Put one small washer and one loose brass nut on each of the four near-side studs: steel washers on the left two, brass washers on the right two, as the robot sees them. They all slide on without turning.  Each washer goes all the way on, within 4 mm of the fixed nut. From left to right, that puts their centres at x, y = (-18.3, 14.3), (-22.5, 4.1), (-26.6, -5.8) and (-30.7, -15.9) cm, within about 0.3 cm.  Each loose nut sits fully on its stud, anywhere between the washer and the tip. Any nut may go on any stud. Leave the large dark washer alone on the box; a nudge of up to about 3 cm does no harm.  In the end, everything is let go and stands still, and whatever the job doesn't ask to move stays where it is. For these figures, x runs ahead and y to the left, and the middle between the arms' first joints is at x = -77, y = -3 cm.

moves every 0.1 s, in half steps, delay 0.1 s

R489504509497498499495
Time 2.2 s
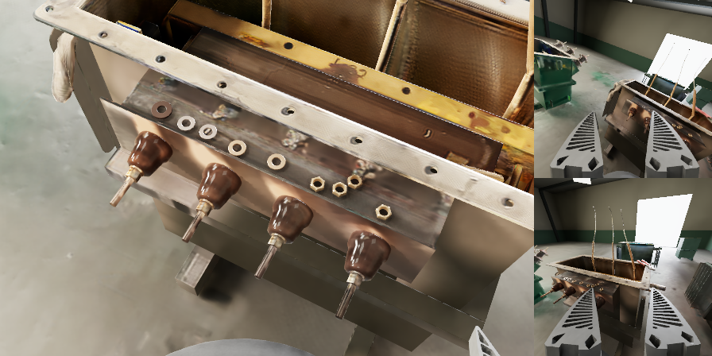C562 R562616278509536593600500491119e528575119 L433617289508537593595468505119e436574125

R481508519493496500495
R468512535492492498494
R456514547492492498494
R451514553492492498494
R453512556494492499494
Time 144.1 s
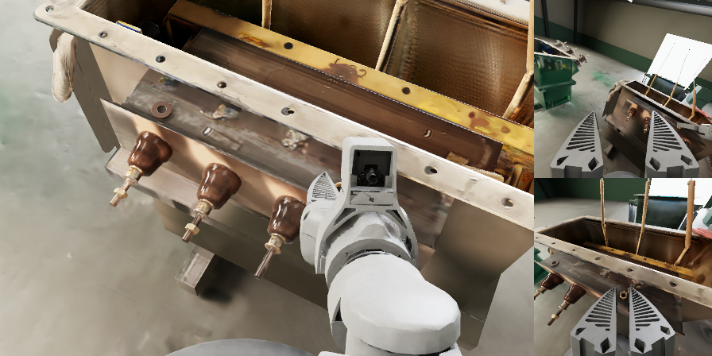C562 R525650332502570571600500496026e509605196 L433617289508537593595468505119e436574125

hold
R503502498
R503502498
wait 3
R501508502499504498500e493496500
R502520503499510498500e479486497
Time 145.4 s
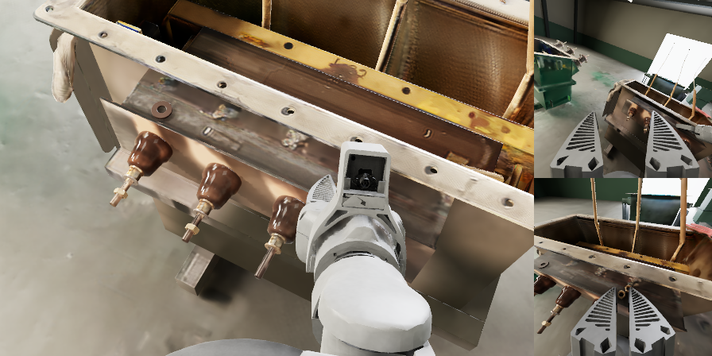C562 R527653333508570571599499489026e505603195 L433617289508537593595468505119e436574125

R496502500
R496502500
R496502500
R497500499
hold
R496500500
R496500498
R496502498
R497500499498500501495
R497500499498500501495
R498500501500500500494
R500500500500500500494
R501500502500500500494
R503500501500500500494
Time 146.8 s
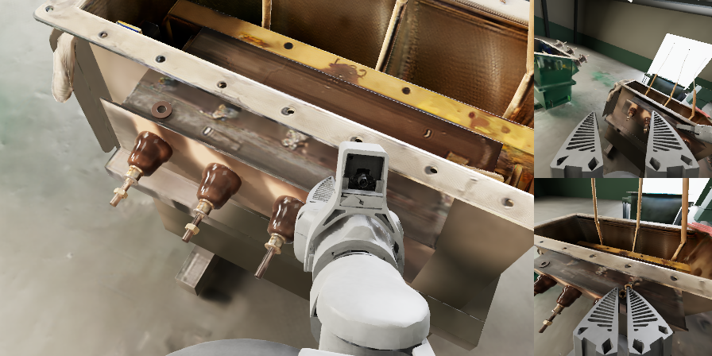C562 R526654333507571570599500490016e505603196 L433617289508537593595468505119e436574125

R500500500500500500495
R500500500500500500495
R500500500500500500507
R503500501
R501500502
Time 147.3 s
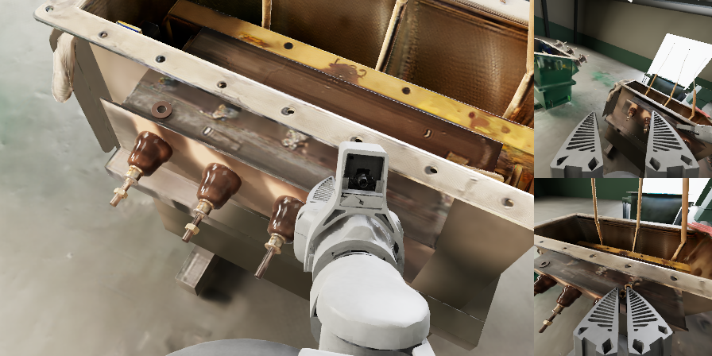C562 R526654333507571570599500490015e505603195 L433617289508537593595468505119e436574125

R500500500
R498492497502494492500
R495484492503486482500
R498484485503480475500
R499488479504478469500
R499492477503476467500
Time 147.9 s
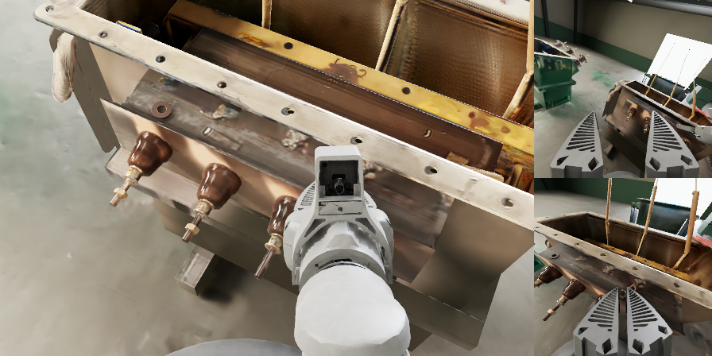C562 R523651331508569572599488501015e511607192 L433617289508537593595468505119e436574125

R498494475503476467500
R500494478505476466500
R496496479504476469500
R497498476504476469500
R494498475504476469500
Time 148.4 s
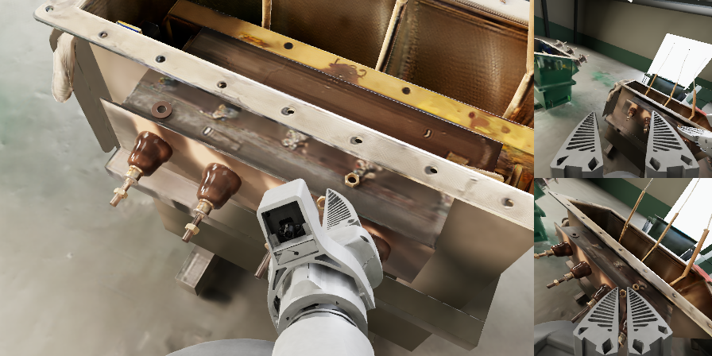C562 R519650325509564576589461523015e526614186 L433617289508537593595468505119e436574125

R495500477503476467500e549510476
R493500478504476469500e547506477
R486502478504474469500
R489502479506474468500
R494496483506476468500e545500478
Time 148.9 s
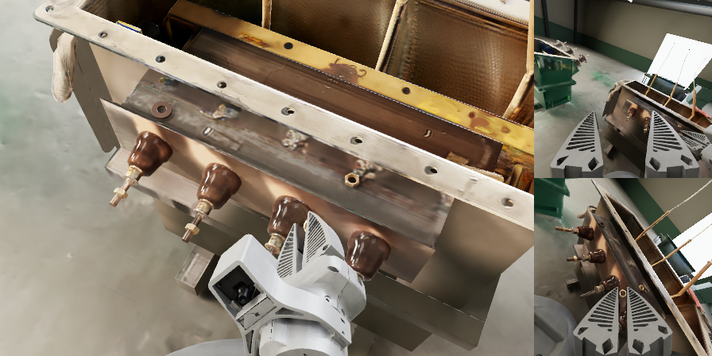C562 R515652317508560580566437541015e541616180 L433617289508537593595468505119e436574125

R492496484506476468500e534498476
R480508477504474469500
R485508476504474469500
R489504479504474469500e532494468
R489500483506474468500e521492463
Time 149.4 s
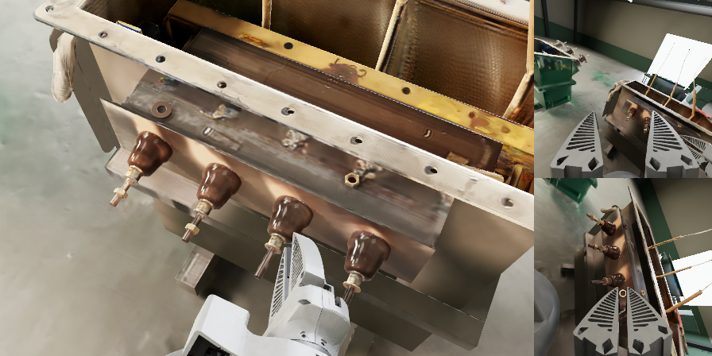C562 R512651313506554584536420549015e553616176 L433617289508537593595468505119e436574125

R483514473502472470500
R484514475502472470500
R486510478504474469500e533490481
R483508480504474469500e530490483
R482516476504474469500
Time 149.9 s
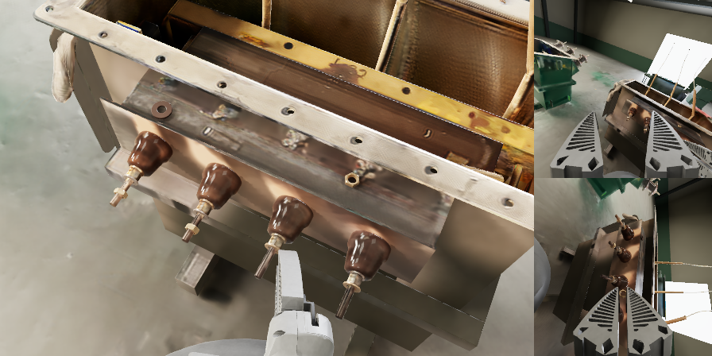C562 R509655307500552586502414552015e561614171 L433617289508537593595468505119e436574125

R484514479504472469500
R486514483504472469500
R486512485506474468500
R485514488506474468500
R485516491502474470500
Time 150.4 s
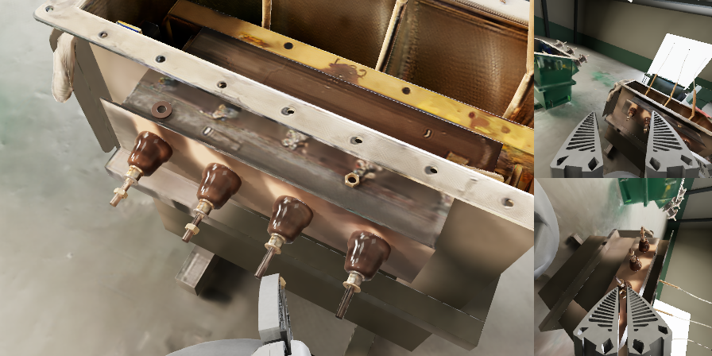C562 R505660302494550586467417546015e570612171 L433617289508537593595468505119e436574125

R491508496503484482500
R493506500504486483500
R490508499505484482500
R493508500504486483500
R491504501503488486500
